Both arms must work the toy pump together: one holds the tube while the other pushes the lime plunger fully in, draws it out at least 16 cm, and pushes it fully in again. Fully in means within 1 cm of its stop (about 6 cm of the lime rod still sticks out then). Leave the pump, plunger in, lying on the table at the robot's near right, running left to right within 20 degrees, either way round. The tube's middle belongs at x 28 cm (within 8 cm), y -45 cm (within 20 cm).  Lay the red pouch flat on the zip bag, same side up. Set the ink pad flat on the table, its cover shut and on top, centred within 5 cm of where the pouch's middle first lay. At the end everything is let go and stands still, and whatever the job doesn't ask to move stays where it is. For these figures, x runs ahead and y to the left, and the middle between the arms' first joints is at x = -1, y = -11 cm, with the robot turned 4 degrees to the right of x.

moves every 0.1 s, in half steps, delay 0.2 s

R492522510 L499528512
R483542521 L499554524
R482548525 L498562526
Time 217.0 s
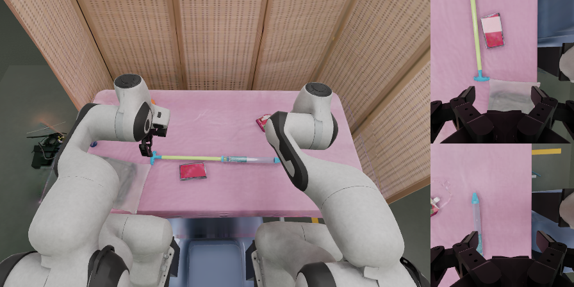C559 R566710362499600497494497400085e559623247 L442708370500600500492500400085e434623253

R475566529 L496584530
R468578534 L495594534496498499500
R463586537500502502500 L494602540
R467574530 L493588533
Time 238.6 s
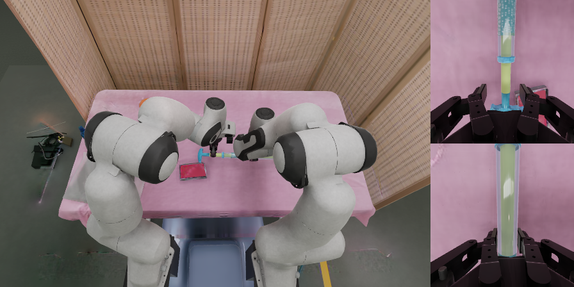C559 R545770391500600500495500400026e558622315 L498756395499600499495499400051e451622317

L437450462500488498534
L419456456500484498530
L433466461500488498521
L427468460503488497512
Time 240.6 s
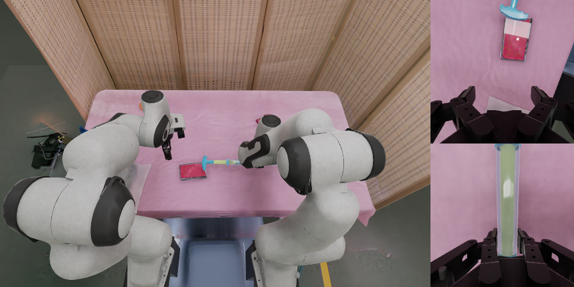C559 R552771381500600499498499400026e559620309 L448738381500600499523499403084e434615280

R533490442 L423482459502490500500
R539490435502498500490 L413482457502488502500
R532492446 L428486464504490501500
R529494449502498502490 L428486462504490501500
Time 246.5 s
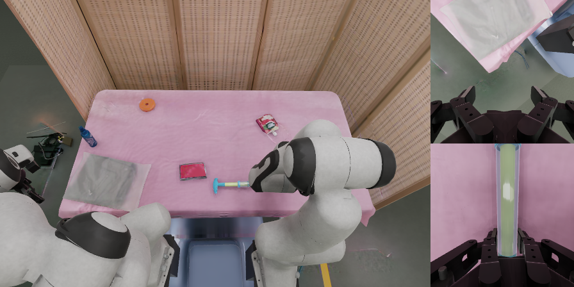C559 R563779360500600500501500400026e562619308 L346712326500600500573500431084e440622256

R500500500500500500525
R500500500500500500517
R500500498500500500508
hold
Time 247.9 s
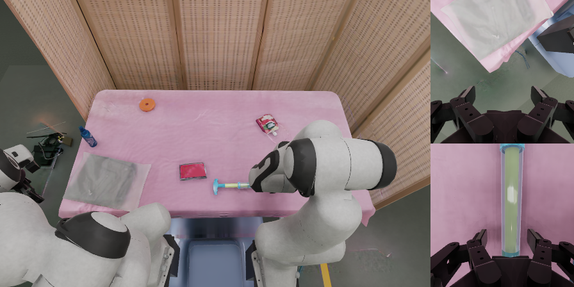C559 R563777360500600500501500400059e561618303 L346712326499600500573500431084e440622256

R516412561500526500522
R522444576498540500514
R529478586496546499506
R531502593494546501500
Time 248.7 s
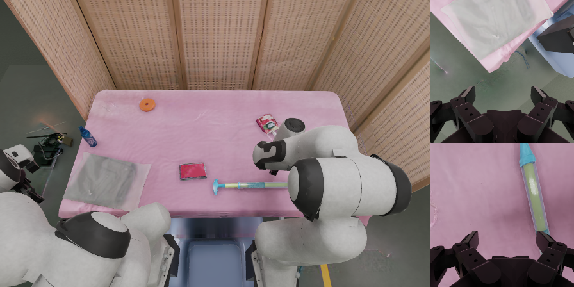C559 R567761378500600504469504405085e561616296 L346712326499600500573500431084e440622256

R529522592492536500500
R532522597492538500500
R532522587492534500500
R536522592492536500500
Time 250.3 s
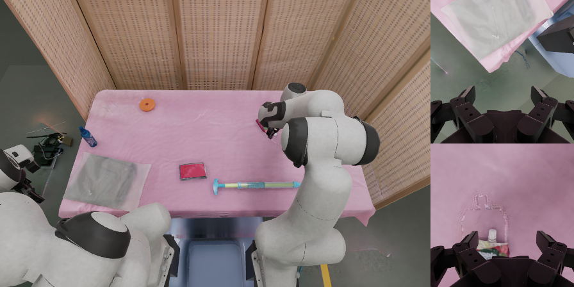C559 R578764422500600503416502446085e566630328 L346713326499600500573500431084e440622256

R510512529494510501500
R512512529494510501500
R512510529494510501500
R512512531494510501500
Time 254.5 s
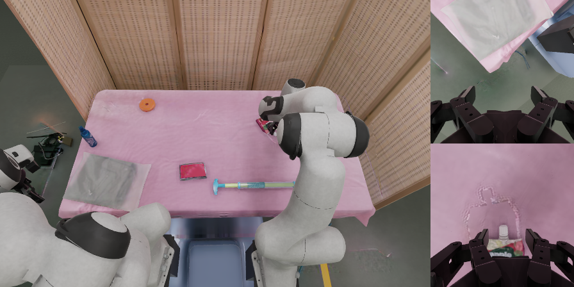C559 R580771427500600498411499454047e566636336 L346713327499600500573501431084e440622256

R504538517
R504534519
R504532521
R504534521
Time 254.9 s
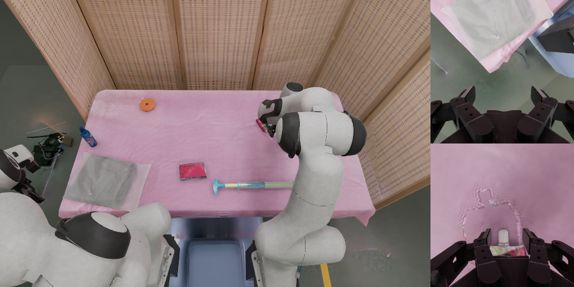C559 R580775427500600498411499454046e566638338 L346713327499600500573501431084e440622256

R504536521
R502530521
R501524523
R501520525
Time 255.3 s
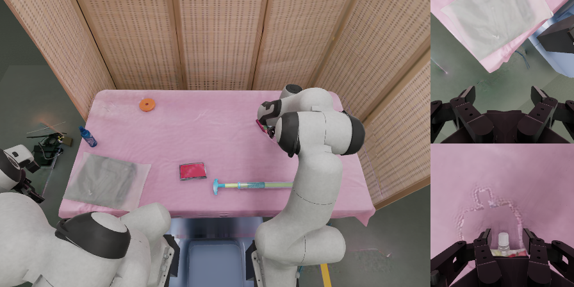C559 R581777426500600498411499454046e566639339 L346713327499600500573501431084e440622256

R501516525
R501516525
R501516525
R501514523
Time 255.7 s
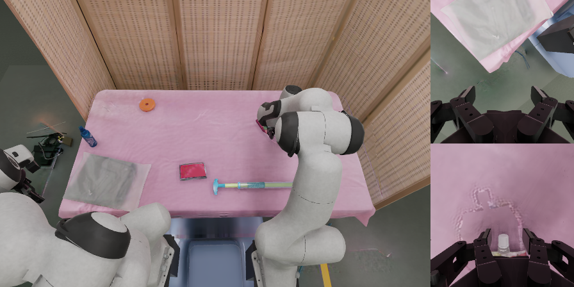C559 R581778427500600498411499454046e566640340 L346713327499600500573501431084e440622256

R501512516502500500460
R500508510502500500460
R499502504500500500460
R500498500500500500466
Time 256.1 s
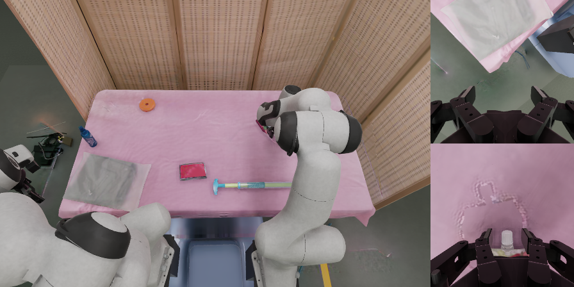C559 R581780430500600500411500454030e566641342 L346713327499600500573501431084e440622256

R498498498500500502475
R499498496500500500483
R501498496500500500484
R501498496500500500484
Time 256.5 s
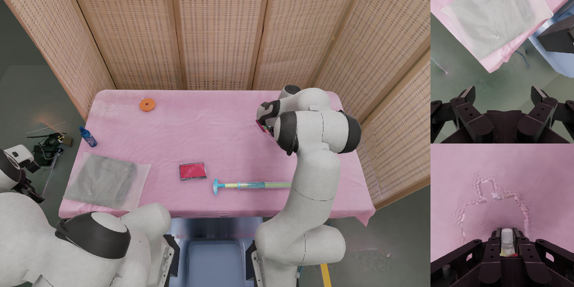C559 R581780430500600500411500454016e566642342 L346713327499600500573501431084e440622256

R501498496
R501498496
R501498496
R501498496
R501498496
R501498496
R501498496
R501498496
R501498496
R501498496
R501498496
R501498496
R501498496
R501498496
R501498496
R501498496
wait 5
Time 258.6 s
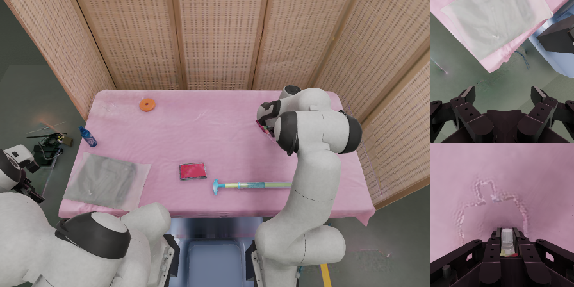C559 R581780429500600500411500454016e566640341 L346713327499600500573501431084e440622256

R500464502
R498430502
R472402490500496500490
R444388476498494500490
R418412462496490499490
R402446452496488499490
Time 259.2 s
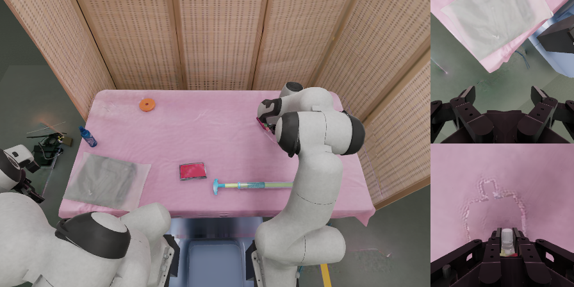C559 R579770430500600502412501452016e565637337 L346713327499600500573501431084e440622256

R399476448496488499490
R427494458494492499490
R432498463497494497490
R433498469498494498490
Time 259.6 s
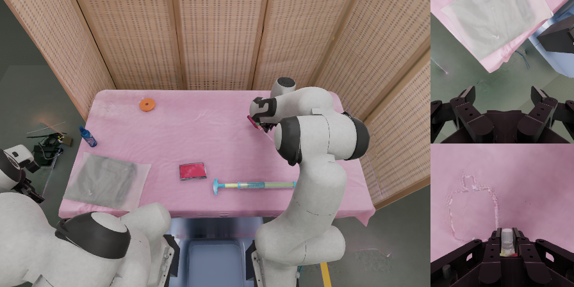C559 R564764424499600500416499445016e562631330 L346713327499600500573501431084e440622256

R421496469500494498490
R434494476
R430492475501496496490
R428492474501494496490
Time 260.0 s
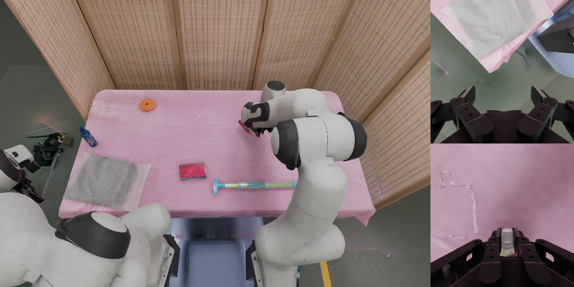C559 R554764419499600499419498441016e559629328 L346713327499600500573501431084e440622256

R418492470502492498490
R433494477
R432494475502496498490
R428494474502494498490
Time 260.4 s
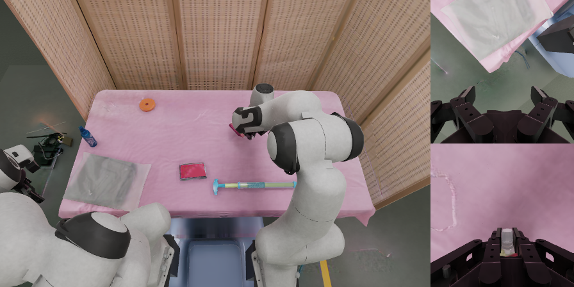C559 R543764415499600499423499436016e556628325 L346713327499600500573501431084e440622256

R418494472503494497490
R433494479
R429496477502496498490
R427496476502494498490
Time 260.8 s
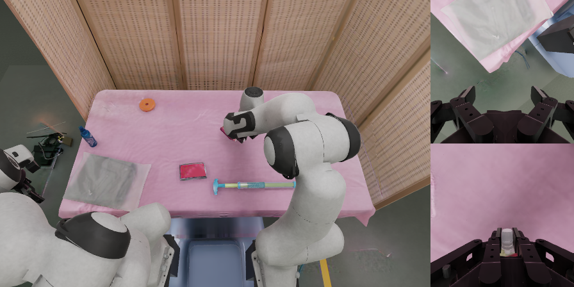C559 R531764410499600499427499432016e553627323 L346713327499600500573501431084e440622256

R420496473500492498490
R435496480
R431494479502496498490
R427494476502494498490
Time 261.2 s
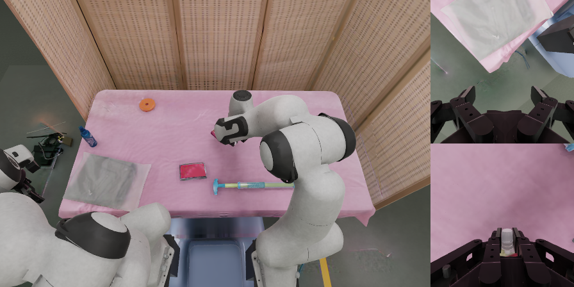C559 R521764406499600499430499428016e550626322 L346713327499600500573501431084e440622256

R418494472502494498490
R433496479
R429496479502496498490
R427496478502494498490
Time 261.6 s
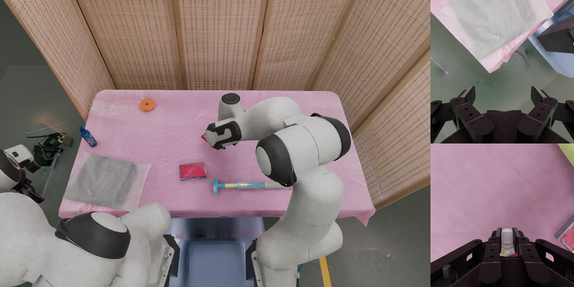C559 R511764401499600499434499425016e548626321 L346713327499600500573501431084e440622256

R417496476502492498490
R432498481
R426498482502496498490
R422498483502496498490
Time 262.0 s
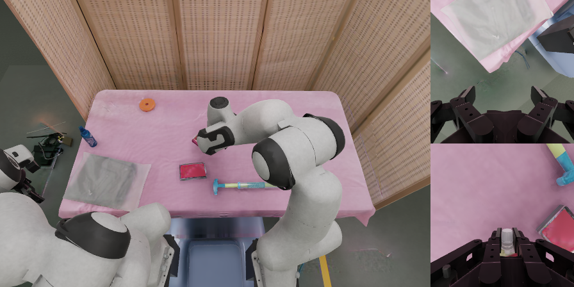C559 R499764396499600499439499421016e544626319 L346713327499600500573501431084e440622256

R412498481500494498490
R426498490
R420500491500496498490
R416502490500494498490
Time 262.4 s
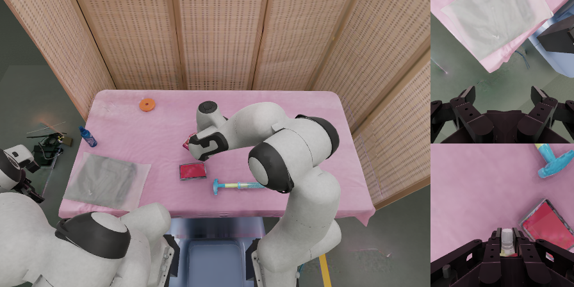C559 R490763392499600500442499418016e542626318 L346713327499600500573501431084e440622256

R407506486498494498490
R422508491
R419508489498496498490
R417508488497494495490
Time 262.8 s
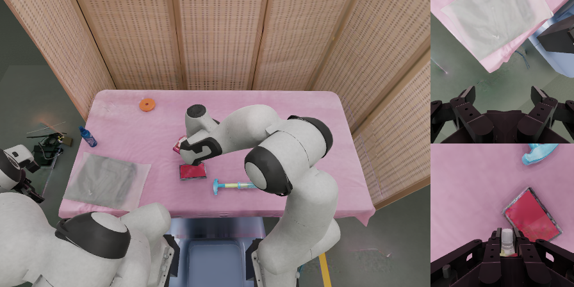C559 R478762387498600501447500415016e539627318 L346713327499600500573501431084e440622256

R405508484497492495490
R420508491497496495490
R416508490497496495490
R414510490497496495490
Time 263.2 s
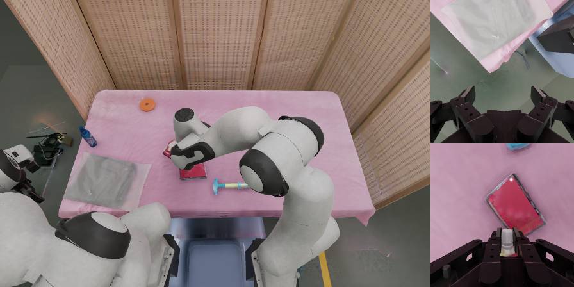C559 R467762383498600501452500412016e535628318 L346713327499600500573501431084e440622256

R405510486499494496490
R421510489
R417510486497496495490
R413510485497494495490
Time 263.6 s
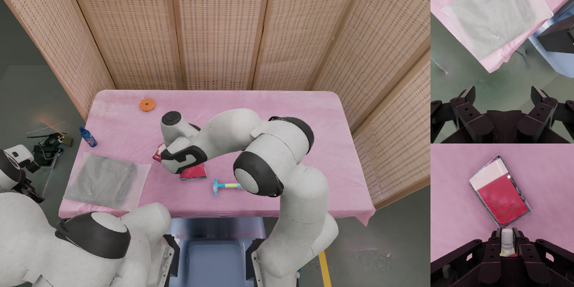C559 R457762379498600501456500410016e531630319 L346713327499600500573501431084e440622256

R403508485497494495490
R418508491
R415510488499496496490
R411512487499494496490
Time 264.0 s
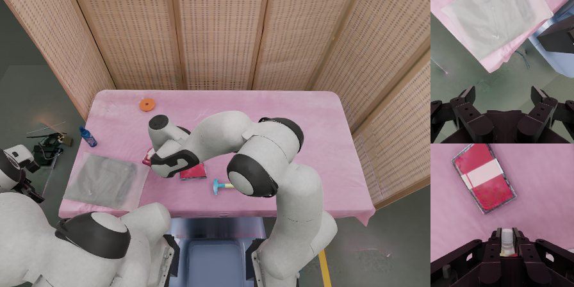C559 R447762375498600500461500408016e527632319 L346713327499600500573501431084e440622256

R401512483499494496490
R419510489499496496490
R415512486499496496490
R411512485499494494490
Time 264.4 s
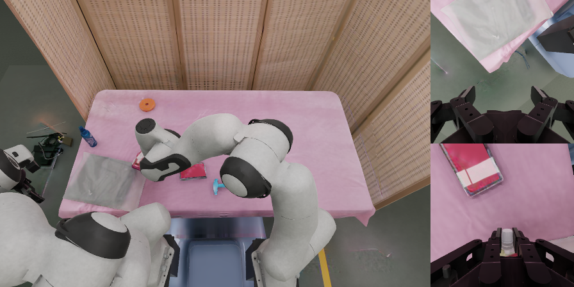C559 R435762371498600500467500406016e522636320 L346713327499600500573501431084e440622256

R401510483499494494490
R417510488499496496490
R411512487499496496490
R409512485499496496490
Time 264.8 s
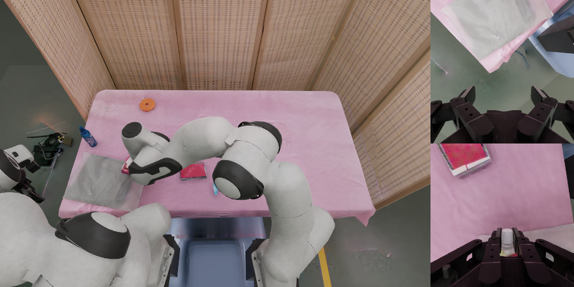C559 R424762366498600500472500404016e517639320 L346713327499600500573501431084e440622256

R399512482499494494490
R419512487499496494490
R421520489499496494490
R426528490499494496490
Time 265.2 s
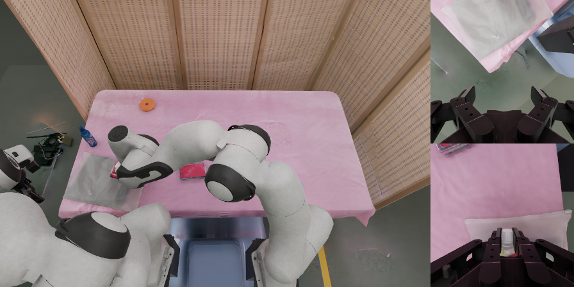C559 R414762362498600500477499403016e512644321 L346713327499600500573501431084e440622256

R441526498
R449538499
R457544501
R461546502
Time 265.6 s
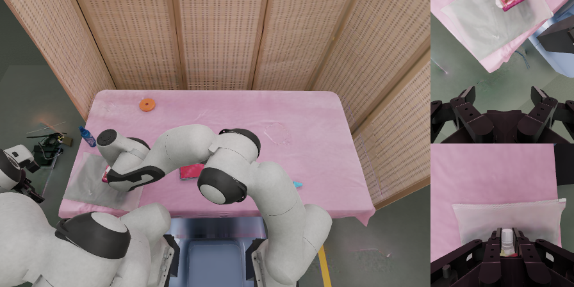C559 R408764360498600500480499402016e508648321 L346713327499600500573501431084e440622256

R467538503501504494490
R472536504501504494490
R478532508503504495490
R482530508503504495490
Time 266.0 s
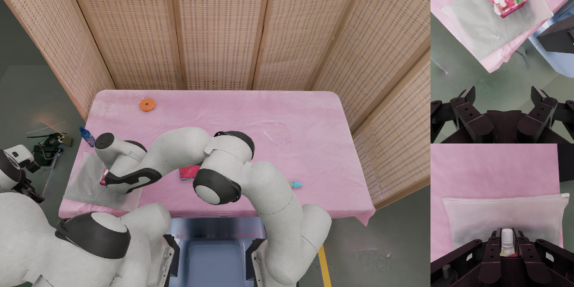C559 R405769359498600499481498402016e505652322 L346713327499600500573501431084e440622256

R484530509503504497490
R484530509503506497490
R482530508503506497490
R479528510505506497490
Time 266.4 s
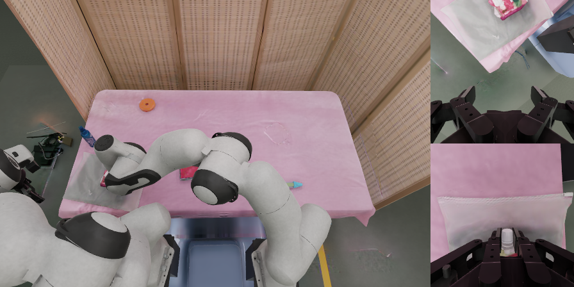C559 R405772359499600498481498402016e504654323 L346713327499600500573501431084e440622256

R479522510504504499490
R479518510504504499490
R479514510504504499490
R479512510504504499490
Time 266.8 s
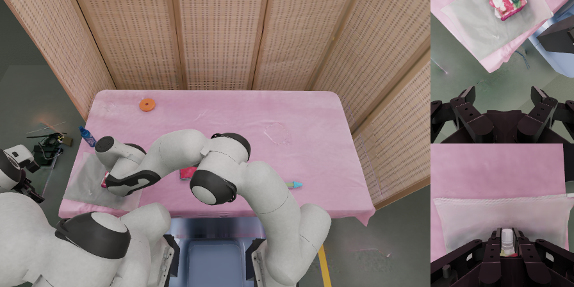C559 R405774359500600498481498402016e503655323 L346713327499600500573501431084e440622256

R481512510504504499490
R481512510504504499490
R484512509
R487508505
R493504505
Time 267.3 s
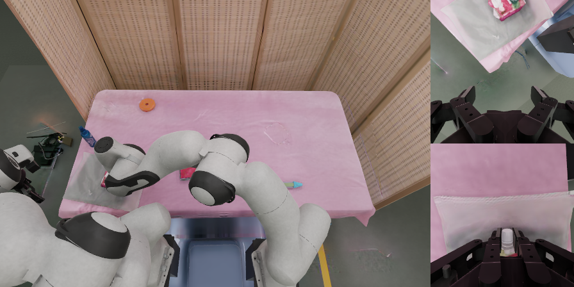C559 R403775360500600499480499402016e502657323 L346713327499600500573501431084e440622256

R497498503
R502496502
R506494501
R507496497
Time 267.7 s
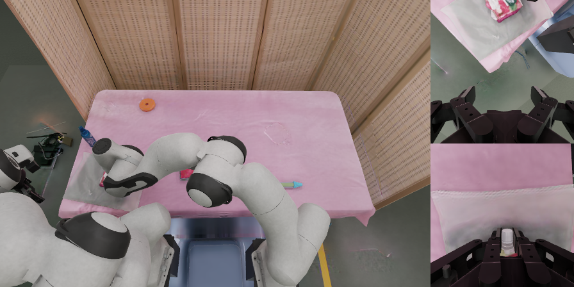C559 R401776361499600500479500402016e501659322 L346713327499600500573501431084e440622256

R507498497
R505498497
R505496497
R503496497
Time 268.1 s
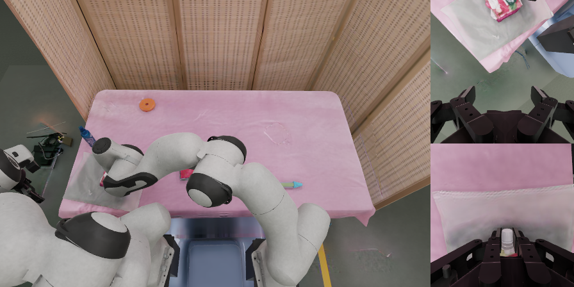C559 R402776361500600500479500402016e501659322 L346713327499600500573501431084e440622256

R502496498
R502496498
R502496498
R502496498
R502496498
R502498498
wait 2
R503500497
R503500497
R503500497500500500526
R503500497500500500526
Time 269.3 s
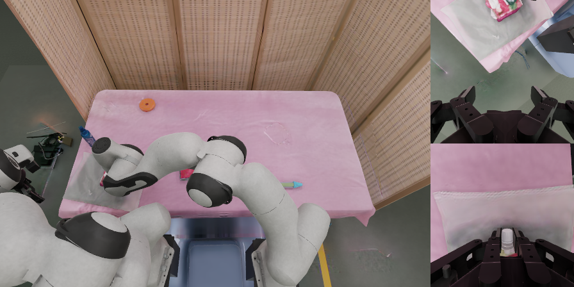C559 R402775361500600500479500402016e501658322 L346713327499600500573501431084e440622256

R502500498500500500526
R504502499500500500517
R504504499498500500509
R504504499
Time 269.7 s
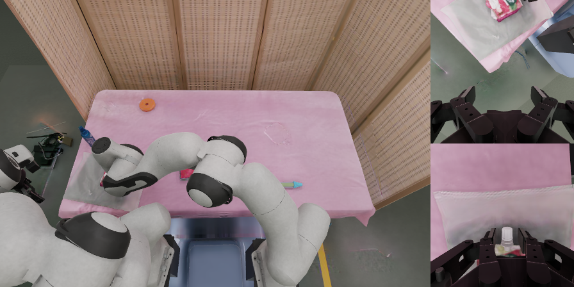C559 R402775361500600500479500402041e501658322 L346713327499600500573501431084e440622256

R502504500
hold
hold
hold
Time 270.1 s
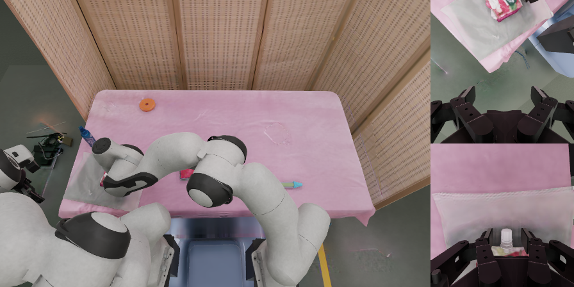C559 R403775361500600500479500402042e501658322 L346713327499600500573500431084e440622256

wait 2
R498464498
R498428498
R535404508500496500540
R570392515500492500540
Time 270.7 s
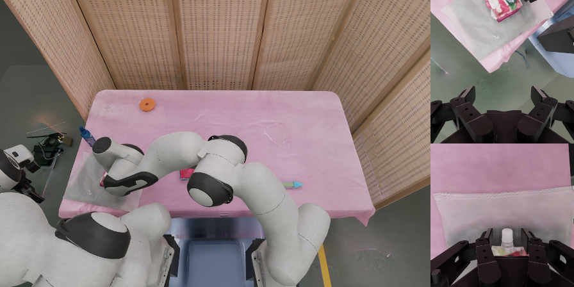C559 R402773361500600500479500402042e503656322 L346713327499600500573500431084e440622256

R600428519500488500539
R617466519498488498531
R618498513498488498522
R589512505500490502514
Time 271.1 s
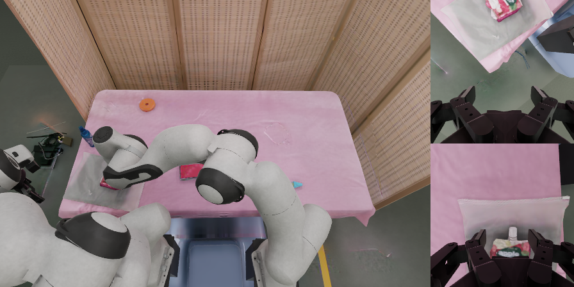C559 R412760365501600500483500401070e509647321 L346713327499600500573500431084e440622256

R581516503499490504506
R581514505499488504500
R588512511501488504500
R571506511501490504500
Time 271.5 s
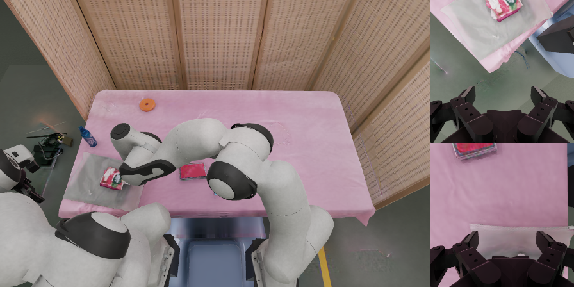C559 R427763367502600499489500401084e517640321 L346713327499600500573500431084e440622256

R575506512501490506500
R577506512501488506500
R585510514501488506500
R571508511501490504500
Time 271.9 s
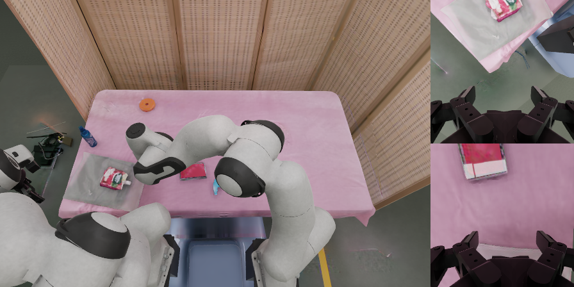C559 R437765369502600499493500400084e522637321 L346713327499600500573500431084e440622256

R573508514501490504500
R575508514501490504500
R582508518501488504500
R568506515501490506500
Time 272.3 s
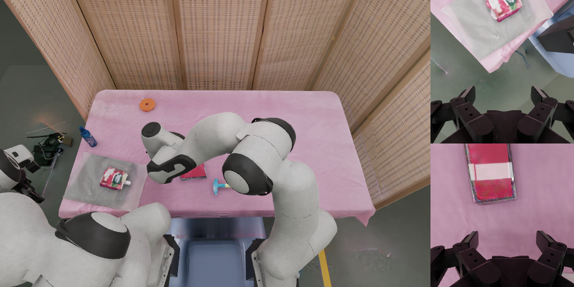C559 R449768371503600499498499400084e527634321 L346713327499600500573500431084e440622256

R570506517503492507500
R566506516503492507500
R563506513503492505500
R556504514501492504500
